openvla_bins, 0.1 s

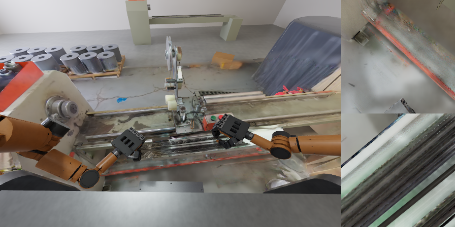R 299 157 761, -17 66 73, 26 74 -61, 19, tips -97 -81 141, -83 -97 143, -60 -113 140, -37 -90 42, -19 -109 34. L -210 236 783, -3 65 76, -6 -76 65, 6, tips -97 84 139, -78 90 137, -51 99 132, -37 90 43, -18 109 35. Base. Head 0 50. Camera 853, 0 -65 -76

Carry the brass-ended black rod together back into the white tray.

128 128 128 128 128 128 30 128 128 128 128 128 128 128 128 128 128 128 128 128 128 128 128 128 128 128 128 128 9 128 128 128 128 128 128 128 128 128 128 128 128 128 128 128 128 128 128 128 128
